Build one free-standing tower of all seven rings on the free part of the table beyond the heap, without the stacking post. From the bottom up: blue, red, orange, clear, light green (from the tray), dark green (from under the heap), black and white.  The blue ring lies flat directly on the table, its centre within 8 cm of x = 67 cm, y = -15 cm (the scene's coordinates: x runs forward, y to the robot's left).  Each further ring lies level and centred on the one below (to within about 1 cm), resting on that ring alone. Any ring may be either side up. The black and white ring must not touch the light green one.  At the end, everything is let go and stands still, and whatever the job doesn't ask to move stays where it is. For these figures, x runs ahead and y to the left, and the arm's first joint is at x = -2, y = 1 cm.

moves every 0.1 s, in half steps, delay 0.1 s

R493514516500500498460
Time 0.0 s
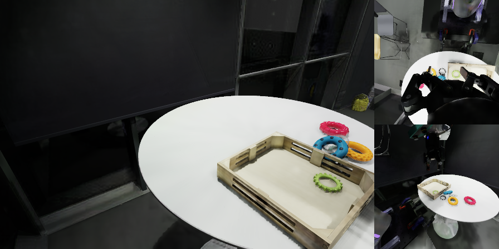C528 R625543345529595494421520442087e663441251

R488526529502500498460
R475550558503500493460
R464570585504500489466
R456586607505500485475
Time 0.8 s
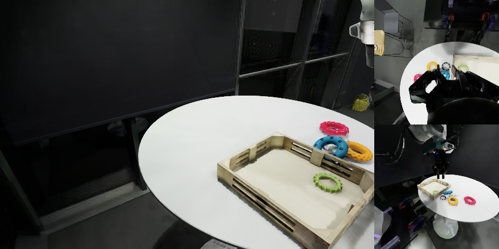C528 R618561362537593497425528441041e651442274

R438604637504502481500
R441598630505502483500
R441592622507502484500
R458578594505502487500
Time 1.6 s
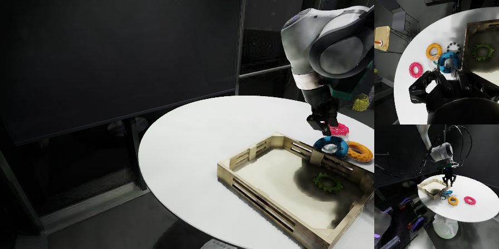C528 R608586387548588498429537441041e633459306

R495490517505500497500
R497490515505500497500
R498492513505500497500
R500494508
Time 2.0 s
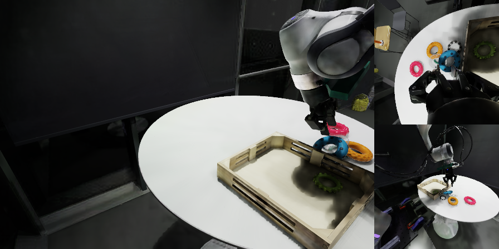C528 R608586388548588499429538441041e633460307

R501496504
hold
hold
hold
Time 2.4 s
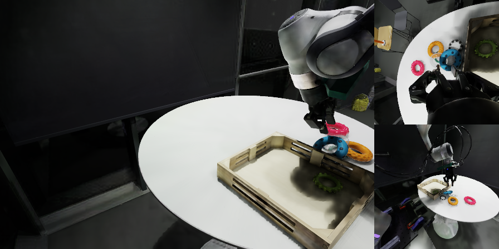C528 R608585389548587500429540442041e632460307

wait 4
R513522502498500502500
R523542503497500505500
R535564503497500507500
R539580502498500509500
R537574501500498508500
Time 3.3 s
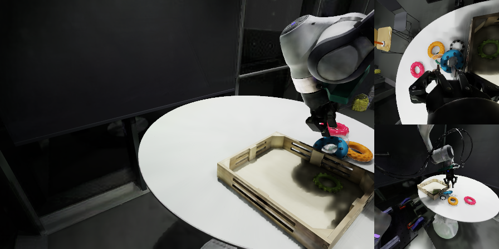C528 R611590390549587499428539442041e632462308

R528562498499498506500
R516538497501498506500
R504518497501498506500
R498506498503498505500
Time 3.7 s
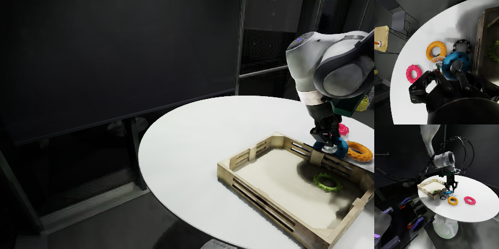C528 R616599390548588498428538442041e632464312

R498502498503498505500
R497502496503498505500
R497502496501500506500
R501502494501500506460
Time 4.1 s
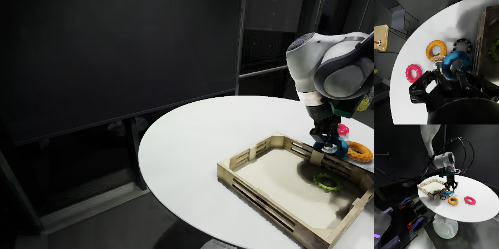C528 R615599390548588499428538442041e632465312

R503498493501500504460
R503496493500500502462
R501494494500500502471
R499494496500500500471
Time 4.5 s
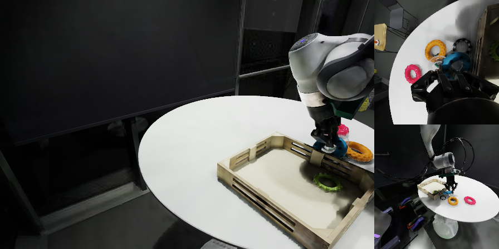C528 R616600390546589499428537442029e633464312

R498496498500500500471
hold
hold
hold
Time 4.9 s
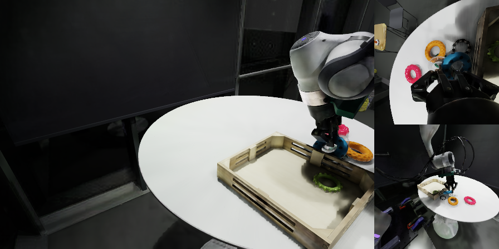C528 R615599390546589499428537442029e633463311

hold
R505478503
R507456507
R505432536498500511490
R505412562494500522490
R494436591491498537490
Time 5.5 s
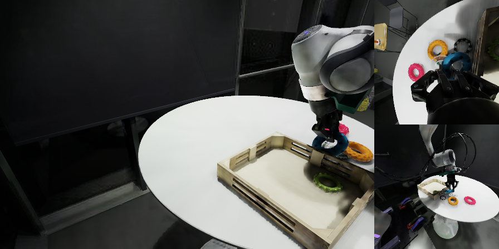C528 R616594392544590501426536443029e635462310

R486468611487498546490
R475508617486498552490
R462538622487496556490
R453558628489496557490
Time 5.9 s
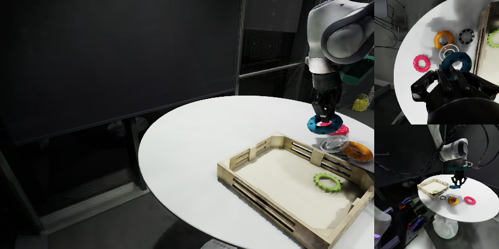C528 R616586406524597497420518443029e642462313

R448566635489494557490
R446574637491494555490
R446578637492496551490
R456582605495496536490
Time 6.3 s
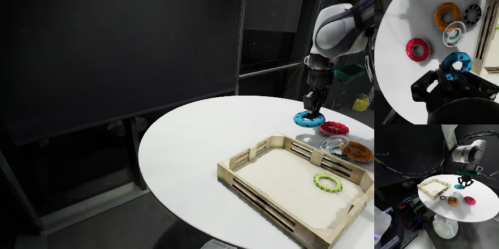C528 R612593422499600493419495442029e648473324

R463582571495496524490
R469560539495494513490
R470536522496494509490
R475516517497494507490
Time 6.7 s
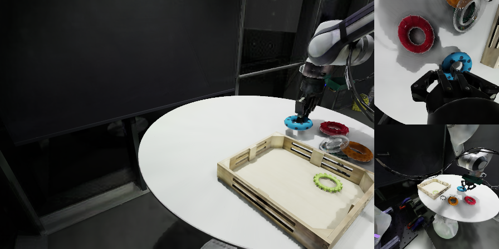C528 R610603431488599492419486442029e650485332

R482506512497496507490
R486506509497496505490
R487508507497496505490
R489510506496496503490
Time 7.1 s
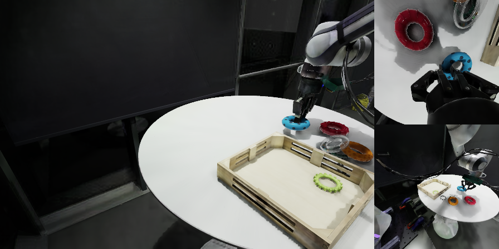C528 R608603432487599491420484442029e650487333

R491510506
R495506505
R499504504
R504500501
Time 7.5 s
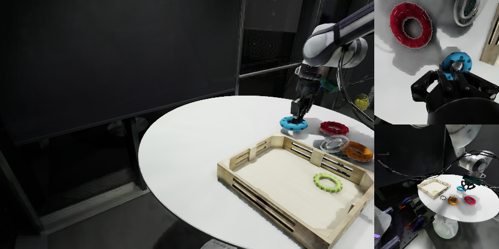C528 R606604433485598490421482441029e649490334

R506498501
R506496499
R504496497
R504498497
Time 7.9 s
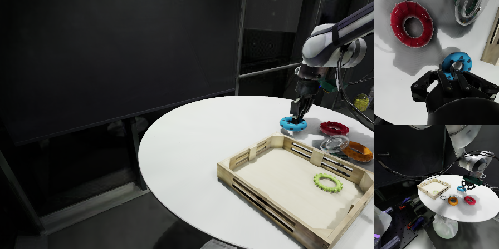C528 R607604433486599490421483441029e649490335

R501498496
R501498496
R501496496
R501498496
R501498496
R501498496
R501498496
R501498496
R501498496
R501498496
R501498496
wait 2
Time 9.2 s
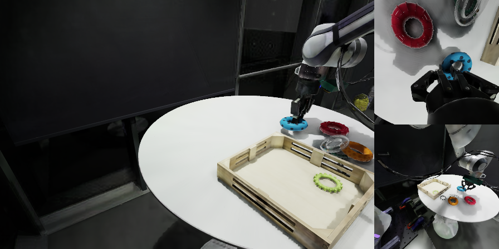C528 R607604433486599490421483441029e649490334

hold
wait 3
R502514498
R503528495
R503534495
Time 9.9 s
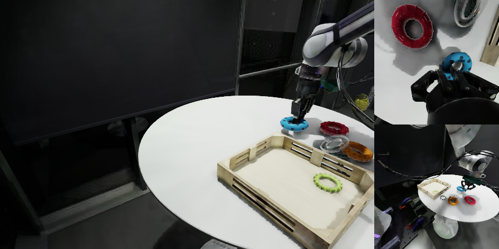C528 R607604432486599489421483441029e649490334

R500534500
R497526505
R496520509
R495514513502500502514
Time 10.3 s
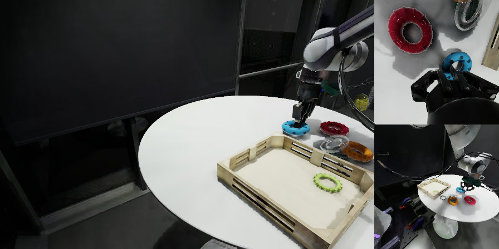C528 R608607430487598488421483441029e649490334

R495512513502500502513
R495512513502500502513
R495512513502500502507
R495510513
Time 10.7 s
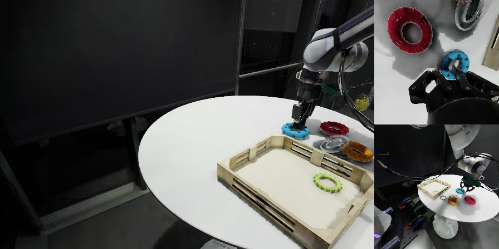C528 R608608430487598489421483441042e649490334

R496508511
R496504509
R495500507
R496498503
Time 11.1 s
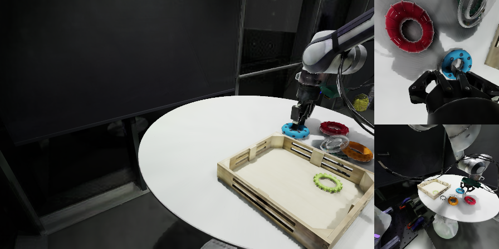C528 R608609431486599489421483441042e649491335

hold
hold
R504478497
R506458499
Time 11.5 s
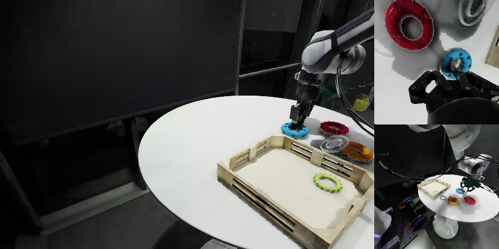C528 R607609432486599490421483441042e648492335

R516424499502500498500
R527394492501500496500
R574406483504500491500
R619430472505500487500
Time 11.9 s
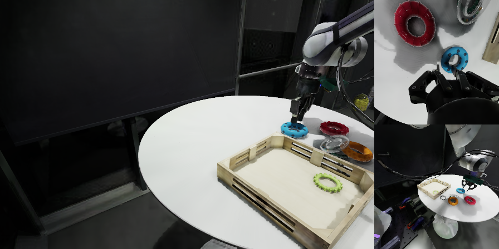C528 R608601435486599493421485441042e649489334

R658470462507500482500
R675498456511500482500
R666512454511500483500
R652514453511498483500
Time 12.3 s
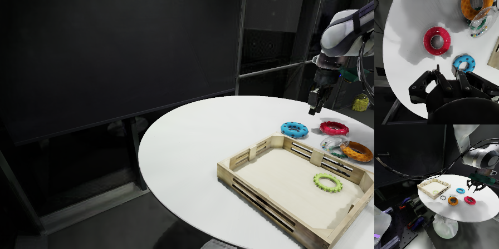C528 R627596436492600497420492441042e654481330

R611516455508498488500
R574520461504498491500
R540512465503498493500
R521504471
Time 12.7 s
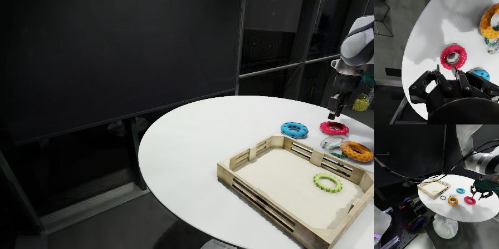C528 R643600433497600501420498441042e659477328

R511496475
R512490477
R512490479
R510490480
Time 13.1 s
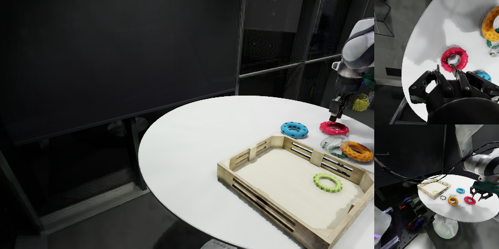C528 R644601432498600502420499440042e659477328

R508494480
R505500487
R502504491
R502506498
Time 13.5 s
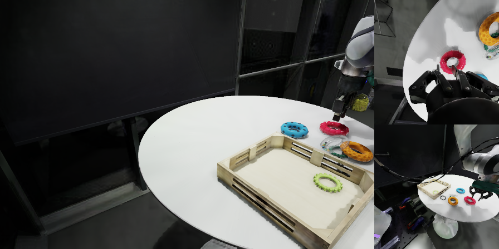C528 R645600430499600502421500439042e659474326

R498504502
R499502504
R499502506
R499502506
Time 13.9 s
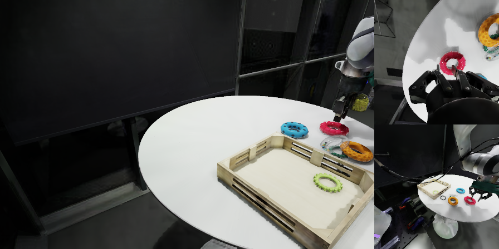C528 R645600429499600502420500439042e659474326

R499502506
R499502506
R499502506
R499502506
R499502506
R499502504
R499502504
R498504502
R498504502
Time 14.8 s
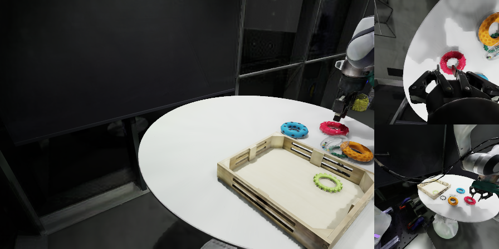C528 R645600429499600502420500440042e659474326

hold
hold
hold
hold
